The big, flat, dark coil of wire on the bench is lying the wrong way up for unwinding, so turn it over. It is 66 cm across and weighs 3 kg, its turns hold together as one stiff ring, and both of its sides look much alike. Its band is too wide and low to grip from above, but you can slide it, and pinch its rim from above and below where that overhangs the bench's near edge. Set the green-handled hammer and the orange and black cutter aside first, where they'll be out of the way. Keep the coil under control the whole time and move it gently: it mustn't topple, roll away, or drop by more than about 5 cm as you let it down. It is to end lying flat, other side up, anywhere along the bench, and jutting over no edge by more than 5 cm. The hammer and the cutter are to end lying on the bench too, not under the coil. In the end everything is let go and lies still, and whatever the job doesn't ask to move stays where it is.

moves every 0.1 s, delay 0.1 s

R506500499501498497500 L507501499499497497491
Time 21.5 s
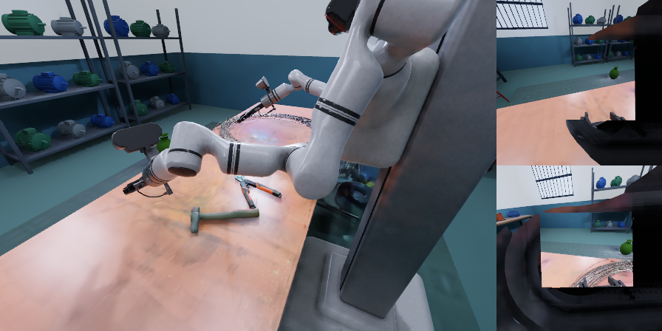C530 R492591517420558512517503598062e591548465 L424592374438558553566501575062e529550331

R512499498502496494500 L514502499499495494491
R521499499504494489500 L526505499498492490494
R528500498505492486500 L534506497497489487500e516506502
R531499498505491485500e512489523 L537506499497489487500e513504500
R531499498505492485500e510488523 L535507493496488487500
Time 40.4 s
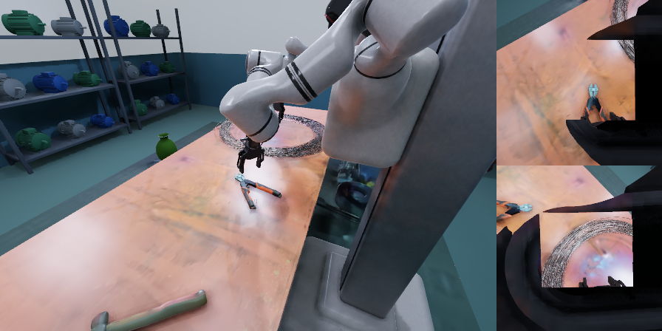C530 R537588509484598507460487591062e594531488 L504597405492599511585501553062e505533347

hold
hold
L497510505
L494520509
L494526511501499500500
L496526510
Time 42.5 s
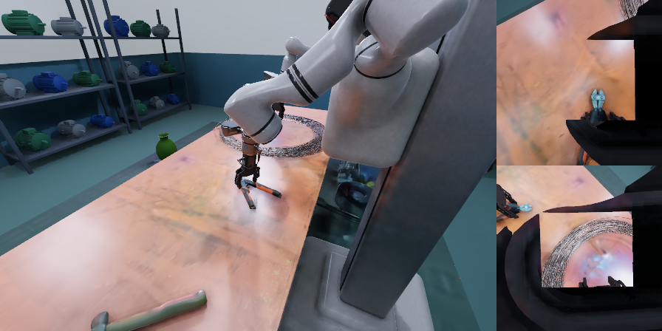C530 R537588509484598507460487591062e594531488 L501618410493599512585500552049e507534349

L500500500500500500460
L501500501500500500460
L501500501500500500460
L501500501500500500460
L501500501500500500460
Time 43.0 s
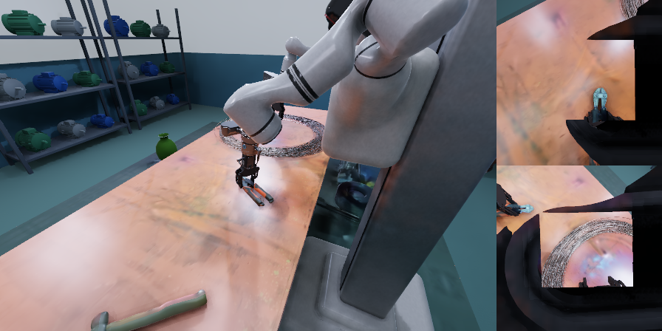C530 R537588509484598507460487591062e594531488 L501618410493599512585500553044e507534348

hold
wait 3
L499491499
L498482498
L493469494
L489461490500498500490
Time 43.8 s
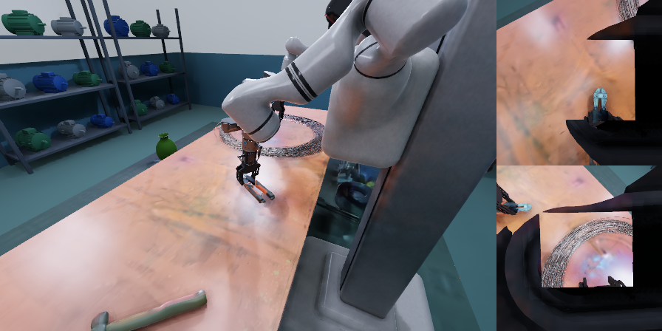C530 R537588509484598507460487591062e594531488 L501611409494599512585499553044e505532347

L481471481500494501490
L476484474500492501490
L478492471499491500490
L477496472499491500490
L477499471500491500490
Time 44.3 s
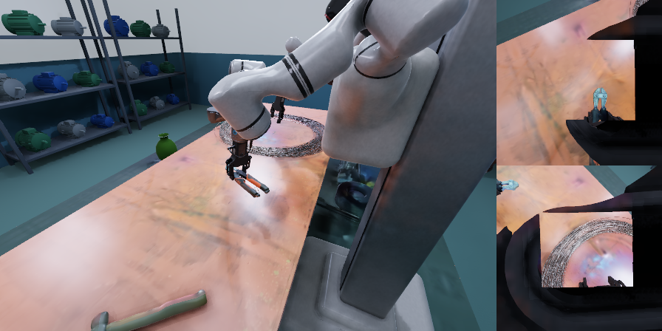C530 R537588509484598507460487591062e594531488 L492602399492599511578499563044e501528338

L476500471500490501490
L477500471500490501490
L476499471500490500490
L476499470500490500490
L476500470500489501490
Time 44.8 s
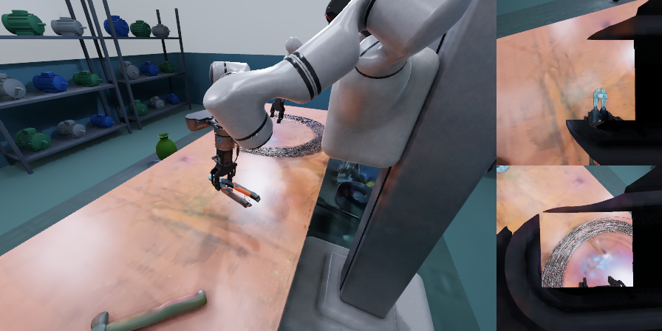C530 R537588509484598507460487591062e594531488 L480602385490599510565499576044e501527327

L476501470499489500490
L476500470499490500490
L476499471500490501490e505500485
L477500470500490500490e505500486
L478501469499490500490
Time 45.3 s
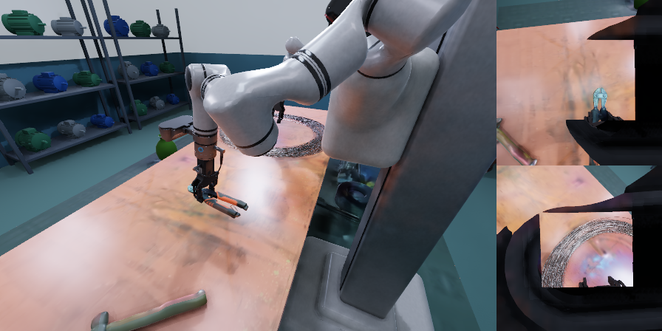C530 R537588509484598507460487591062e594531488 L468602370489599508551499586044e502526319

L477503470499490500490
L477505471500490500490
L481504474500492501490
L486512481500495501490
L489518486500496500490
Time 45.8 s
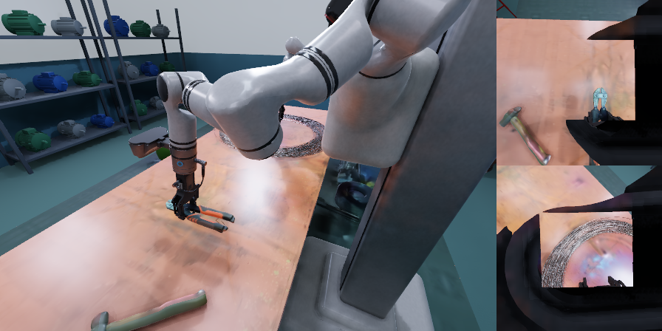C530 R537588509484598507460487591062e594531488 L458607357487599506537499593044e504525315

L492518489
L496510495
L498509497
L498511497
L499511496
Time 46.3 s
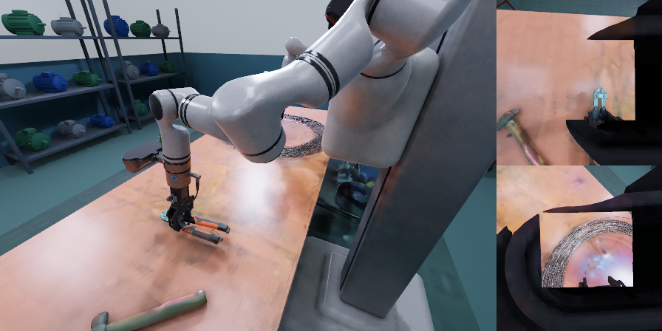C530 R537588509484598507460487591062e594531488 L456612355488599506536499593044e505527315

L499509497
L499508497
L499505497
L499505498
L499507498
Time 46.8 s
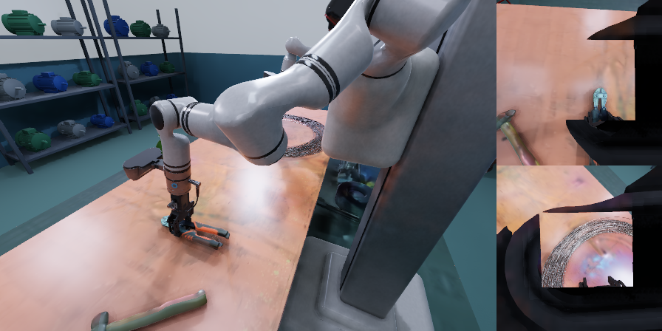C530 R537588509484598507460487591062e594531488 L456616355488599506536499593044e505528316

L500507498
L500503498
L499501498
L499500498
L500500498
L500500498
L499500498
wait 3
L500500499500500500519
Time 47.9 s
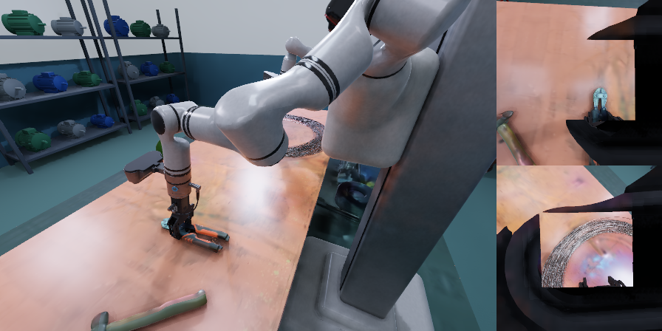C530 R537588509484598507460487591062e594531488 L456618354488599505536499593044e506529317

L500500499500500500519
L500500499500500500516
hold
hold
hold
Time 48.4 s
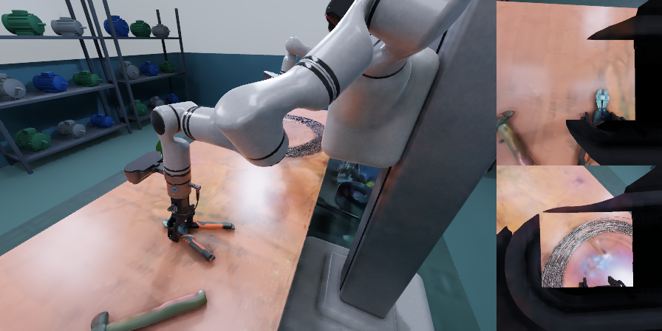C530 R537588509484598507460487591062e594531488 L456618354488599505536499593062e505528316

hold
R501505496500498499460 L500490500
R502510492499497498460 L500480500
R504515487498496497460 L500471500
R505518486498495496469 L501466500501500499500
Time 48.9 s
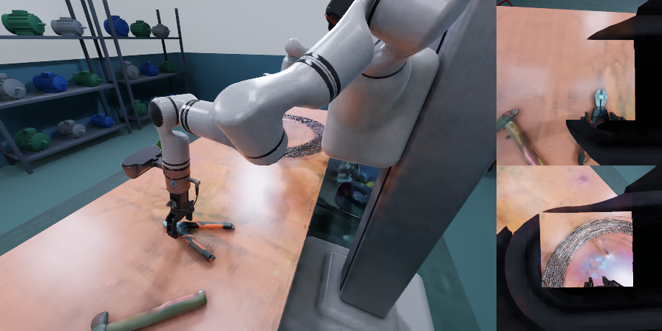C530 R538591506486599506456489589019e594532487 L456611354488599505536499593062e505526314

R504517487498495496482 L499469500
R504516487499495497500 L502469499504501498500
R504517486499495497500 L506466500507502495500
R504517486498496497500 L506467497507501495500
R504518486498495496500e500502498 L508467496509501493500
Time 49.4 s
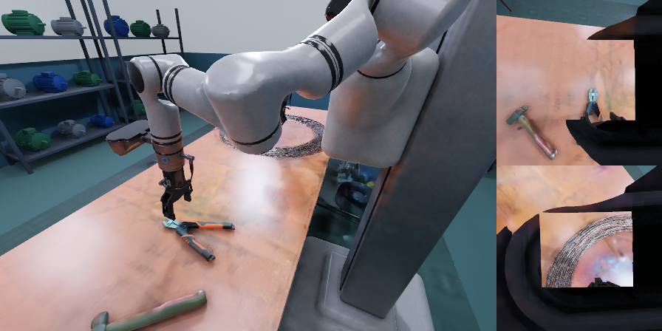C530 R540600499492600502448494585000e594535485 L458593354494599515537489592062e503519309

R505519484498494496500e499503497 L510466497511502492500
R503515487498496497500 L508474496509501493500
R504516487498496497500 L509474497509502493500
R504518485498494496500 L511468498511502492500
R503516486498495497500 L508472498510501494500
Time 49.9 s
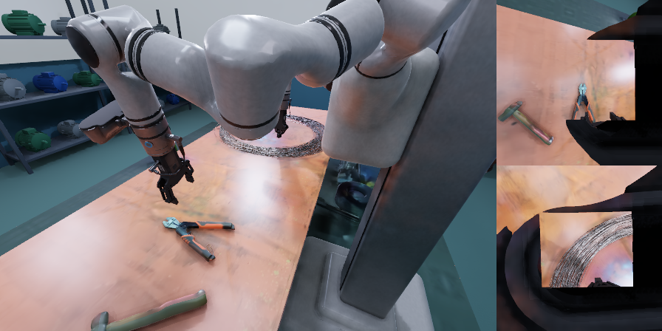C530 R542609492499600498440501580000e593536483 L463577353508594533538466586062e502512305

R500507493 L508473499510502493500
R499502498 L509472499510503492500
L507472500509502494500
L504484501505501497500
L503487500504501497500
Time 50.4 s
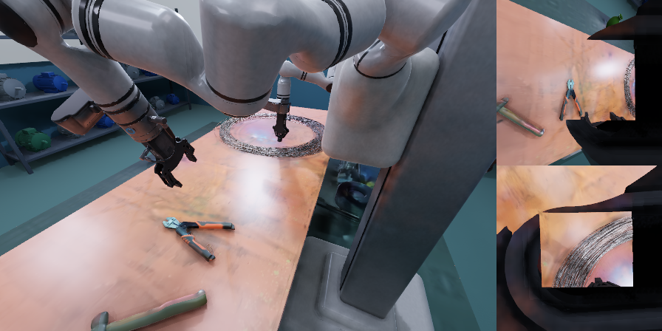C530 R542611490500600498438502579000e592537482 L466566352519587546537450578062e500506304

L504485501505501496500
L503485501505500497500
L503488501504501498500
L503491501503501498500
L502492502503501498500
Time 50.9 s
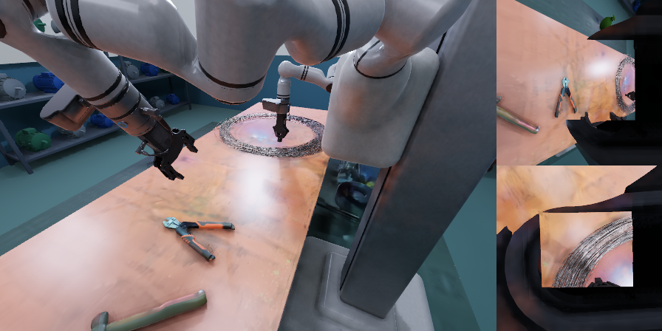C530 R542611490500600497438502578000e592537482 L468560352524582552535442574062e499502305

L502492501503501498500
L502492501503500498500e499491499
L502492501503500498500e499491498
L499493501
L500497501
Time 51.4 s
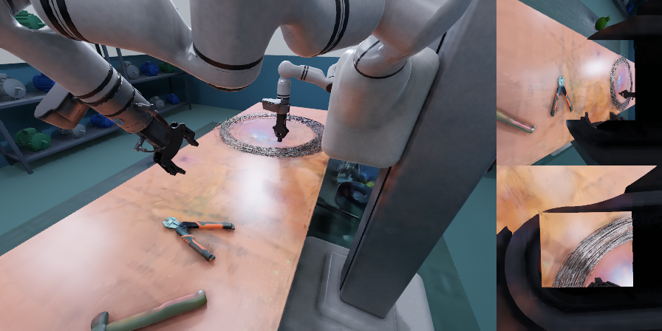C530 R542611490500600497438502578000e592537482 L469556352527578556533438571062e498500305

hold
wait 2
R500506501
R500513501
R501518499
R502519497
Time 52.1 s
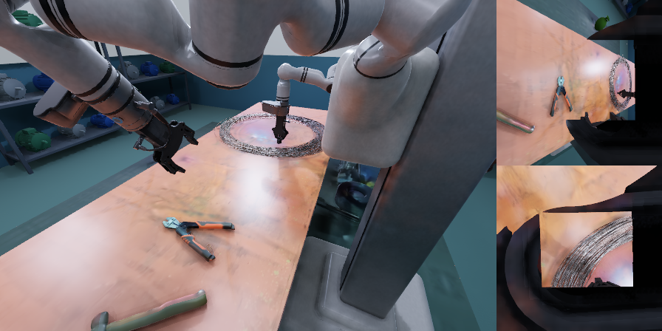C530 R542616491500600498438502578000e592538480 L469556352527578556533438571062e498499305

R502513493
R501507490
R501503488
R502501487
R503501487
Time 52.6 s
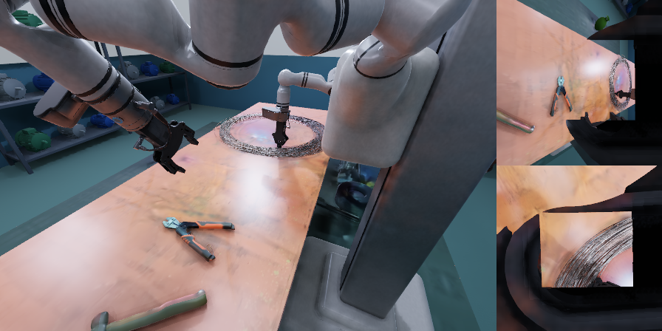C530 R542619486500600498438502578000e593541478 L469556352527578556533438571062e498499305

R502501487
R502501484
R503501479
R503501473497500499500
R503502470497500499500
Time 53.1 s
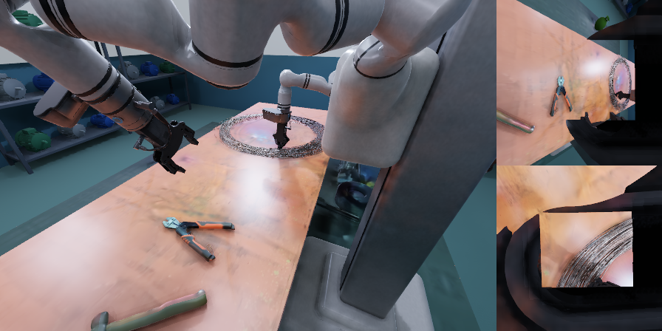C530 R542619482500600501439499579000e594543475 L469556352527578556533438571062e498499306

R503502466497499500500
R503502463497499500500
R503502461497499499500
R502501461497499499500
R502501473497499500500e500501498
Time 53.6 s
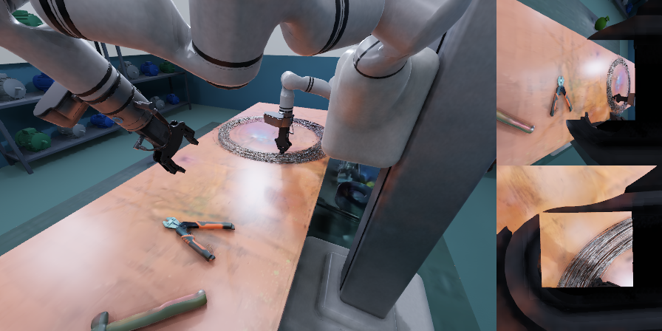C530 R543619468500600501439500579000e594546470 L469556352527578556533438571062e498499306

R502501476497499500500e501499502
R502500478
R502500476
R501501480497499500500
R501501482497499500500
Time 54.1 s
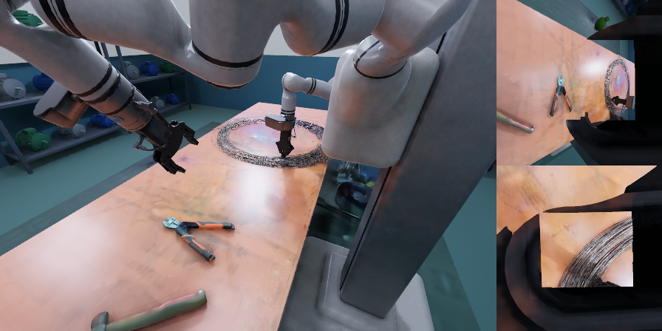C530 R543619460500600500438500579000e594547468 L469556352527578556533438571062e498499306

R501500483e499497505
R501500481e498496507
R501500482497498500500
R500500485
R500500485
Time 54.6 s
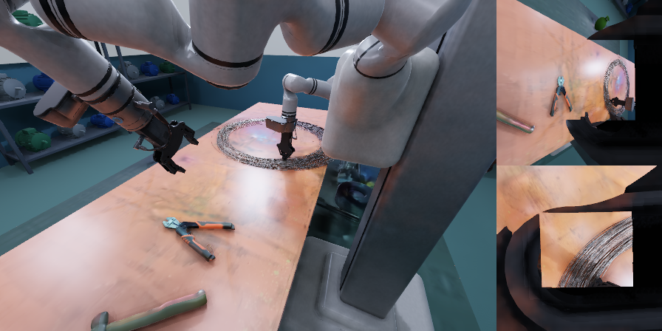C530 R544619457500600501439500579000e593546469 L469556352527578556533438571062e498499306

R500500482497499500500
R500500484497499500500e497496506
R500499489e498496508
R499499492
R499499493
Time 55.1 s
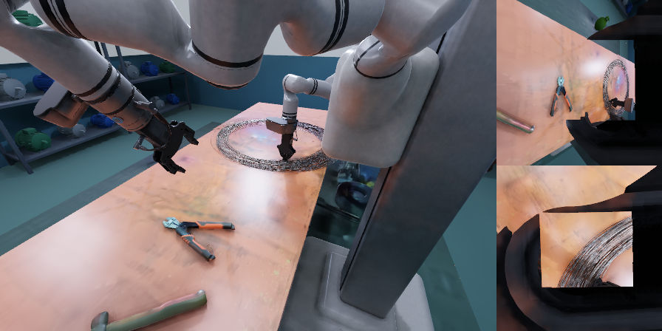C530 R544620454501600500438501579000e592546470 L469556352527578556533438571062e498499306

R499499494
R499499494
R499500494
R499500494
R499500494
R499500494
R499500494
R499500494
R499500494
R499500494
R500500491
R501500488
R504500481
R506500475
R509500470e499501497
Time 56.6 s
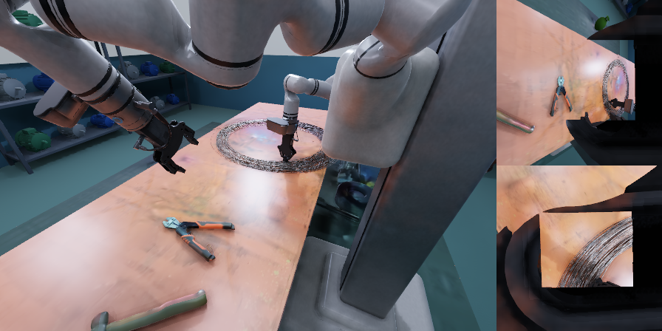C530 R545619450500600500438500579000e592546469 L469556352527578556533438571062e498499306

R510500469e498501498
R510500469
R509500470
R508500473
R507500477e495499501
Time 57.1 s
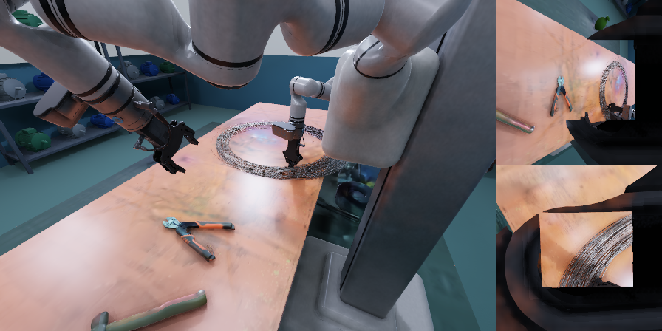C530 R549619437500600499439501579000e591547467 L469556352527578556533438571062e498499306

R503498493e494493512
R499495506
R498480519
R499466527
R507474532
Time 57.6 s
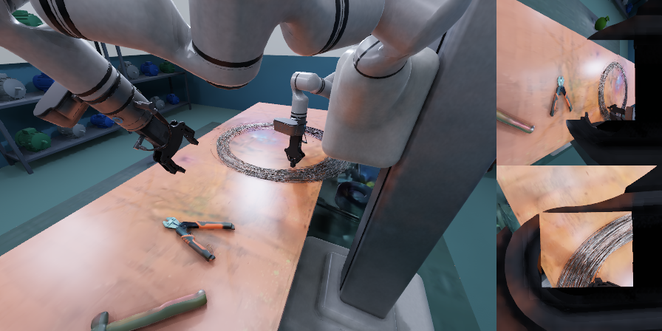C530 R549611440500600496438503578000e592544472 L469556352527578556533438571062e498499306

R514486534503500501500e516485527
R518491535504501500500e521484527
R517495536503500501500
R518499536503501501500
R521501537503502500500
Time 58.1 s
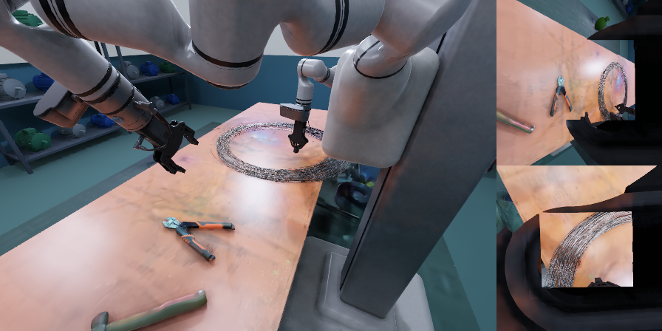C530 R557607456498600500437499577000e600537482 L469556352527578556533438571062e498499306

R512500523
R513500524502501501500
R516500529502500502500
R522500537504501500500
R514500522
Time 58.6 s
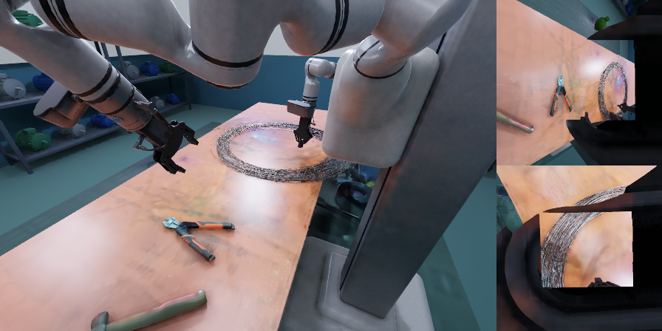C530 R564607469496600503436495576000e615531486 L469556352527578556533438571062e498499306

R516500520503501501500
R520499526504500503500
R528499533505502502500
R518500521504502501500
R521500517505501502540
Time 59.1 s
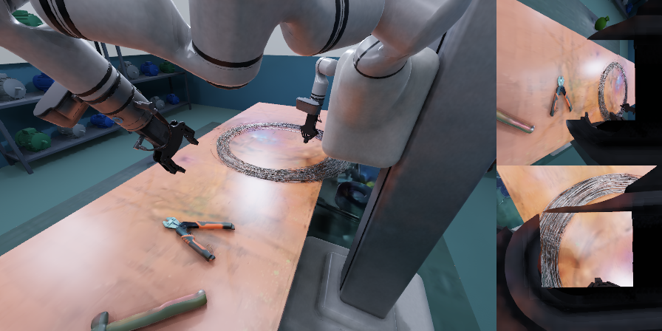C530 R573607479493599508436489576000e631524485 L469556352527578556533438571062e498499306

R526499518506500504540
R537500523507502503540
R523499515505502502533
R526499510506502503521
R530498510508500506510
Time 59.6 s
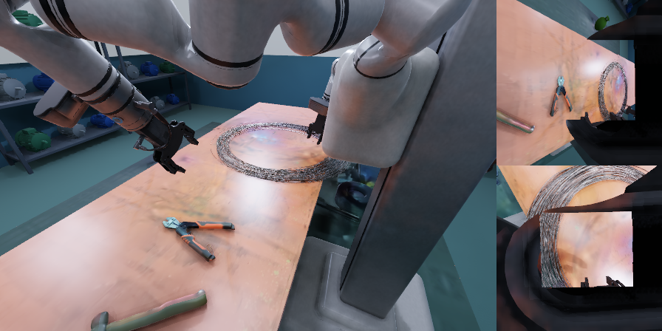C530 R582606486483597517438476574060e648515475 L469556352527578556533438571062e498499306

R543500511509502504500
R527499506507502502500e525484461
R527499500507502503500e522486449
R531497501509502507500
R541499498509503506500
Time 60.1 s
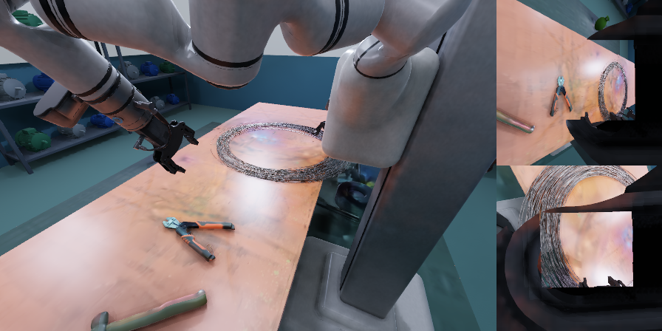C530 R597605488473591531442459570061e662504451 L469556352527578556533438571062e498499306

R541499497510502506500e506475431
R539499495509501507500e498480438
R537498496509503507500
R535497497509504508500
R535498494510502508500
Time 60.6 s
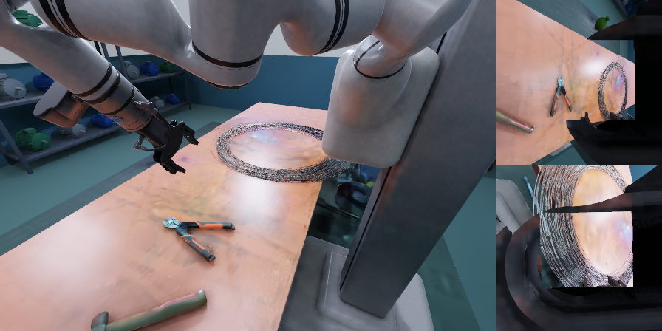C530 R618605487461579548451438561061e664496424 L469556352527578556533438571062e498499306

R533498495509501507500
R524506496510500508500
R518511498511500508500
R508511498508500507500e497529507
R500510500507499507500e498526513
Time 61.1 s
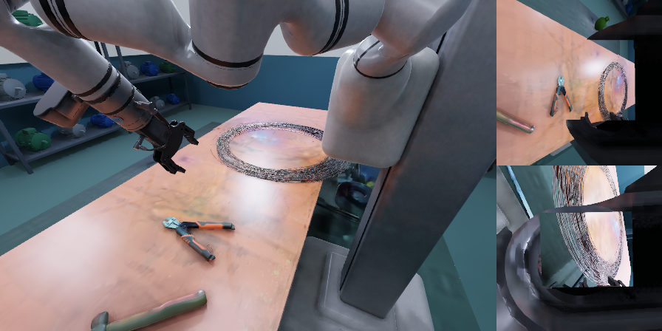C530 R629609485453564561460423550061e661504420 L469556352527578556533438571062e498499306

R499510503506500505500
R496511501504500504500
R496509500503499504500
R498508500503499503500
R497507500503500502500
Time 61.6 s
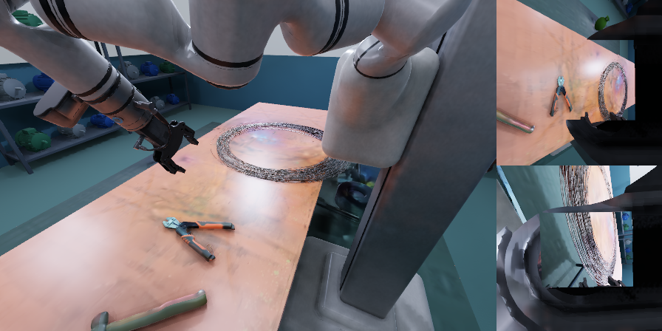C530 R630613485449557565465418545061e659515423 L469556352527578556533438571062e498499306

R497507500503500502500e495516510
R498507500503499502500e494517512
R499505502
R498502501
hold
